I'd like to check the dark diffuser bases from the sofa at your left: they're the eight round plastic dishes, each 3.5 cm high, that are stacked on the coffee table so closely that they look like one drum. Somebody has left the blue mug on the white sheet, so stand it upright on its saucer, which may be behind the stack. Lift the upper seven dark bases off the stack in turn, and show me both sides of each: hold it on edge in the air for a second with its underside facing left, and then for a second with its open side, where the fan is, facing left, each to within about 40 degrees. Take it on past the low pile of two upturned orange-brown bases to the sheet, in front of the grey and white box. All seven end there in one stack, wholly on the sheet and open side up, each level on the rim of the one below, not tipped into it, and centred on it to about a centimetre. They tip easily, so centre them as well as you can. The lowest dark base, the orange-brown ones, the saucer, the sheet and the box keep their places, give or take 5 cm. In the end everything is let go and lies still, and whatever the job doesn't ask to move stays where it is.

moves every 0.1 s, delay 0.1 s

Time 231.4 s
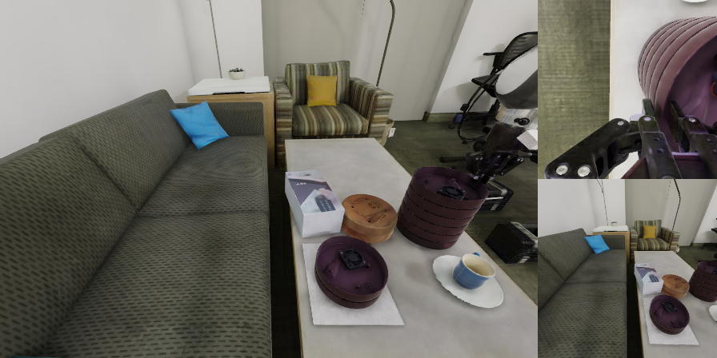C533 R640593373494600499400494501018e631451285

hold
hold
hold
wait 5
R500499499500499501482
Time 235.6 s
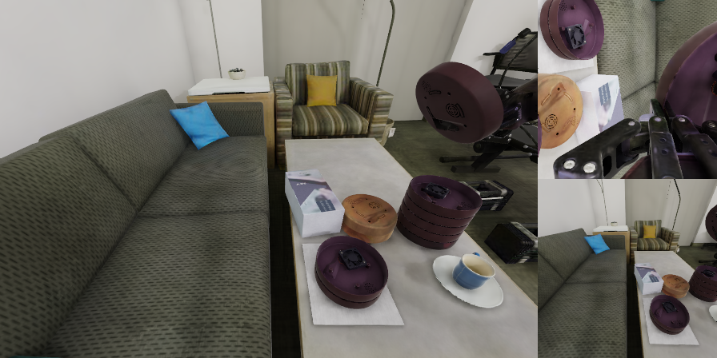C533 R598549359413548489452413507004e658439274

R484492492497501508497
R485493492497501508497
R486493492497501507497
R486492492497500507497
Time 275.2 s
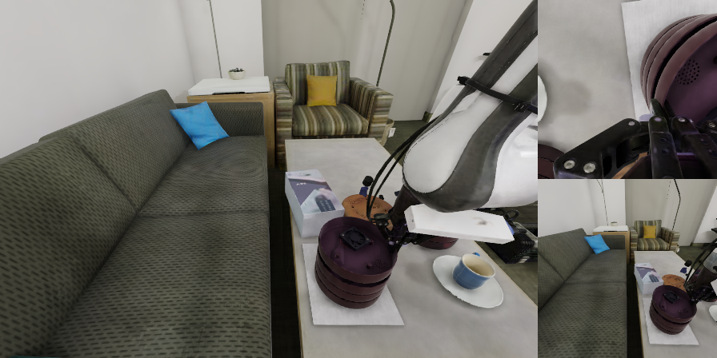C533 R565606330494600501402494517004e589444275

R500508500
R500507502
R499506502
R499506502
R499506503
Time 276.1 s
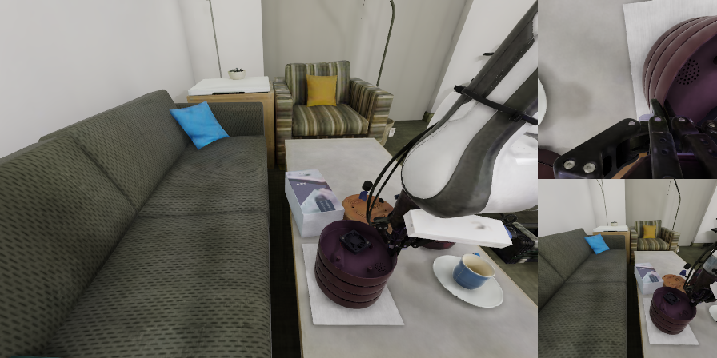C533 R565608330494600501402494517004e588446275

hold
hold
hold
R500501499500501500515
R500501499500501500515
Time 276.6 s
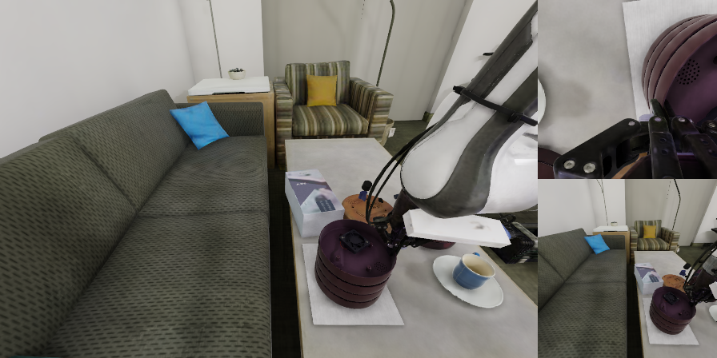C533 R565608330494600501402494517005e588446276

R500501499500501500513
hold
hold
R499497500
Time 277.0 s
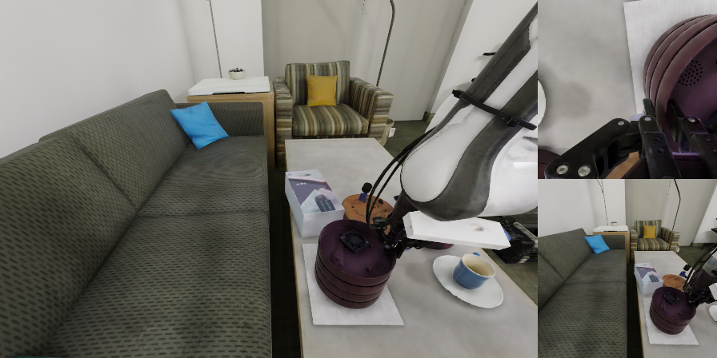C533 R565609330494600501402494517018e588447276

R499497500
R499497499
R500498499
R500498499
R500498499
R500498499
R500485499
R500473499
R502460499
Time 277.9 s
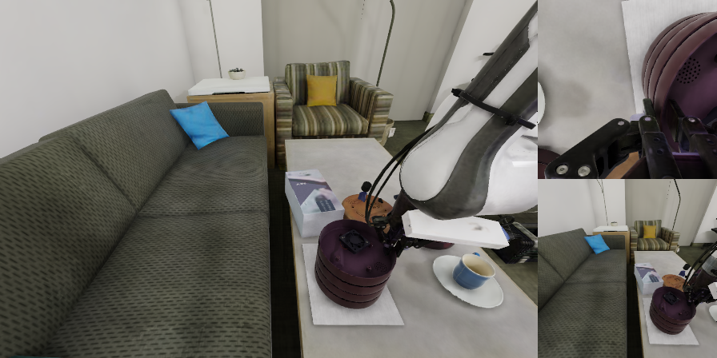C533 R564607331494600502402493518018e589445275

R505451497
R520458500498498500500
R533469504497497499500
R545481508496496499500
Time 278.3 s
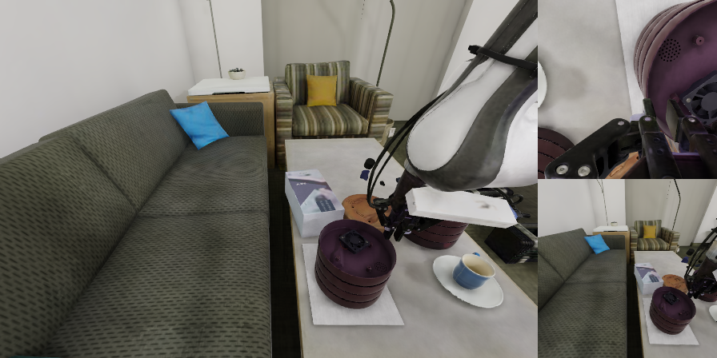C533 R566596334493600504402492518018e591438274

R551491512496494499500
R552496514496493499500
R549498516497493499500
R546499518497492500500
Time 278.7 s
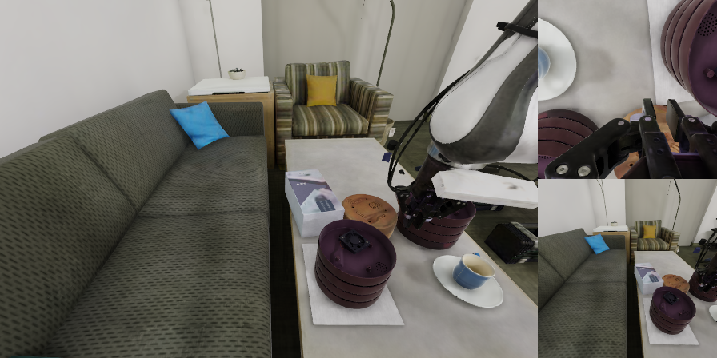C533 R580594339494600503402493517018e598435276

R543499520497492500500
R543500522497492500500
R543502523497492500500
R544504523498492500500
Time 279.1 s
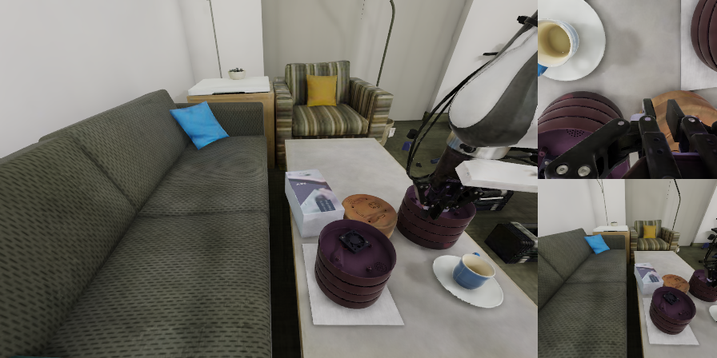C533 R593593346493600502401493514018e606435279

R544507524498492500500
R545509524498493500500
R544511524498493500500
R544511524498493500500
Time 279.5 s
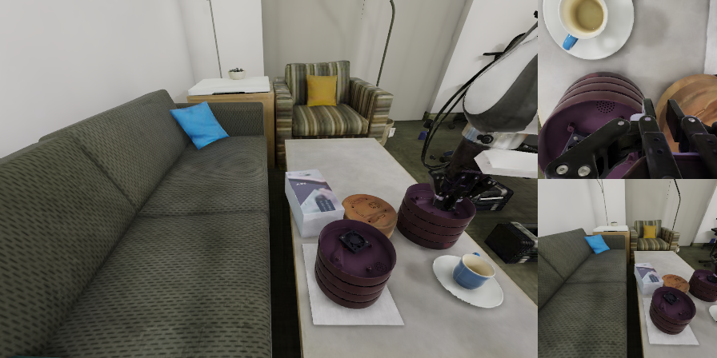C533 R605593353493600502401493512018e613437281

R545511525498492500500
R545511525498492499500
R546511526498492499500
R546512525498492499500
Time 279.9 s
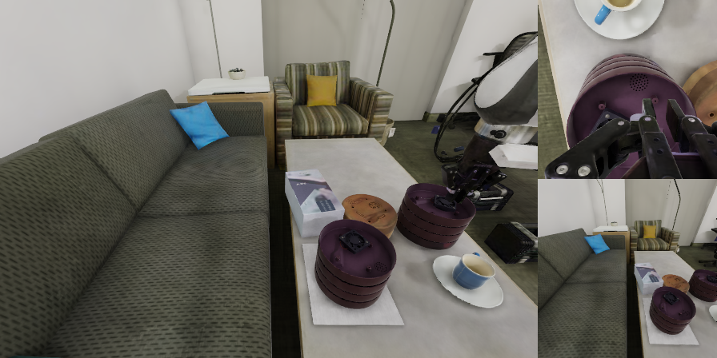C533 R617593360493600502401493509018e620441283

R546513525498493499500
R534512518498493499500
R532513517498493499500
R529513515498493499500
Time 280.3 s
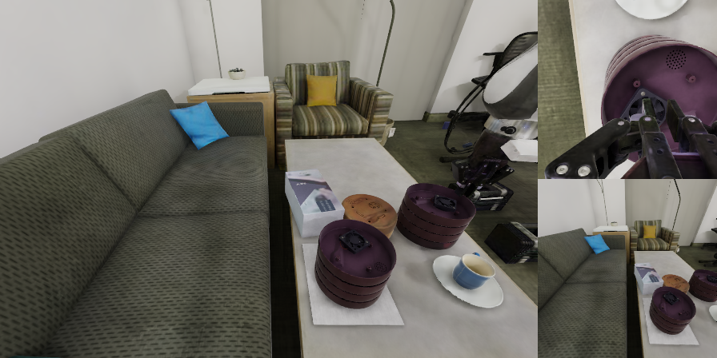C533 R627595366493600502401493507018e625445284

R528512515498494499500
R525511511498494499500
R523512509498494499500
R521513507498494499500
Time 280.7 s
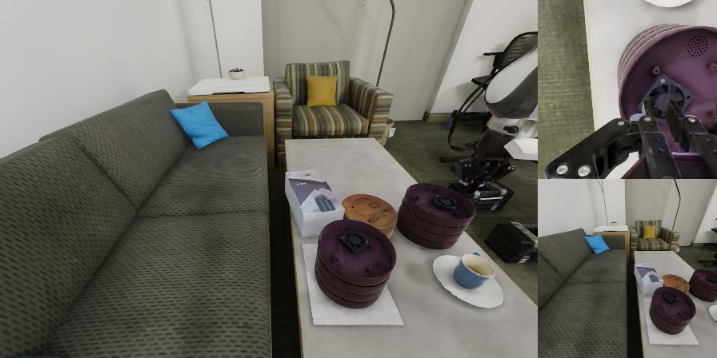C533 R633596370493600502400493506018e628449285

R519513507498494499500
R518513506498495499500
R518512505498495499500
R518511504498495499500
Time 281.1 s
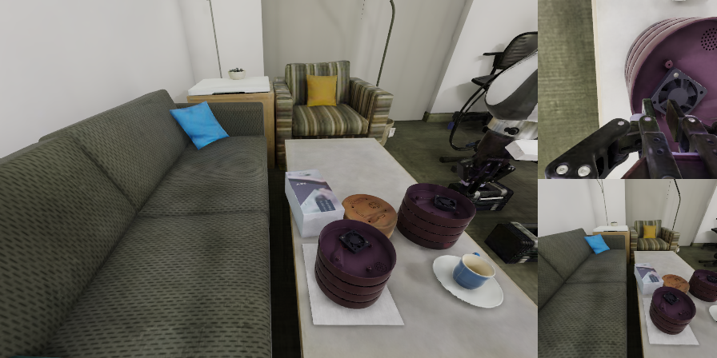C533 R635598372493600502400492505018e629452285

R518511504498495499500
R517510503498495499500
R515509502498495499500
R512508500498495499500
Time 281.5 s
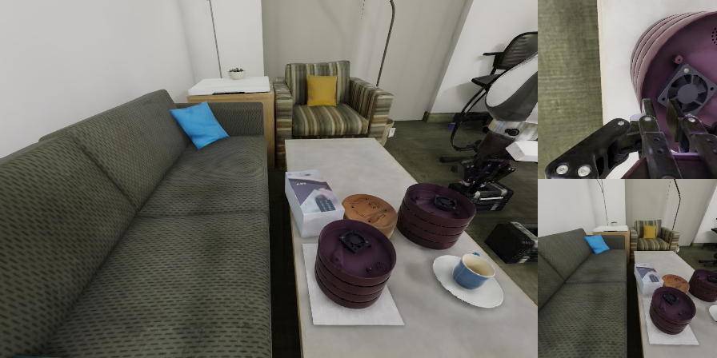C533 R637599373492600502400492505018e630455285

R511507499498495499500
R510506498497495499500
R510506498497495499500
R509505499498496499500
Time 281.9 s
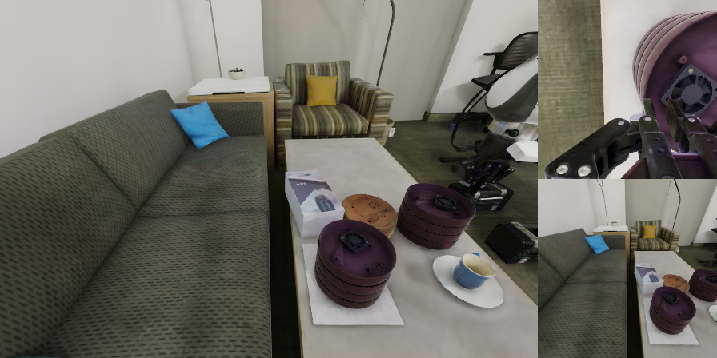C533 R639600373493600500400493502018e631456285

R506504500
R502502500
hold
R497499500
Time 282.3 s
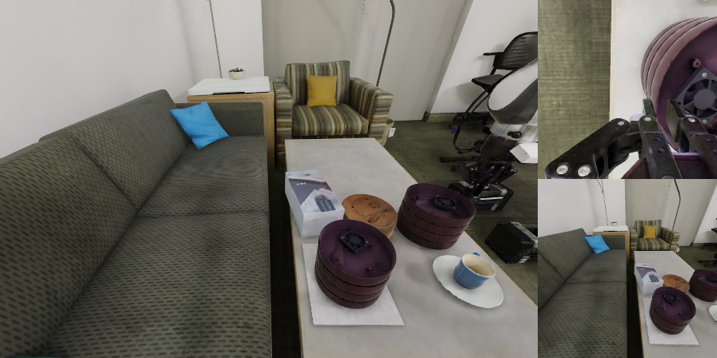C533 R641601373494600499400494500018e632457285

R497499500
R498499500
hold
hold
